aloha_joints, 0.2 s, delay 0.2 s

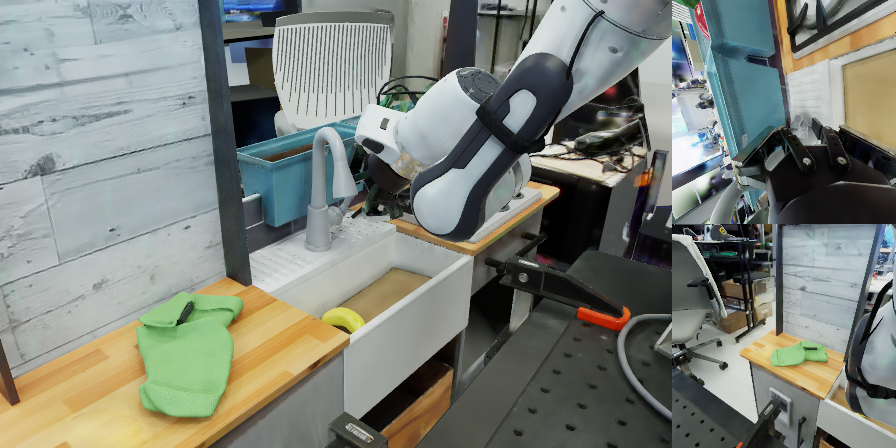R joints -43 89 16 -61 -47 193 -76, 748 -360 74, 71 -16 -68, -67 15 -73, 40. Camera 194 333 437, 59 -69 -42, -76 -65 0
[-0.751, 1.555, 0.273, -1.056, -0.820, 3.377, -1.318, 0.47]

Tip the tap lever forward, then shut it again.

[-0.773, 1.501, 0.285, -1.120, -0.848, 3.348, -1.300, 0.47]
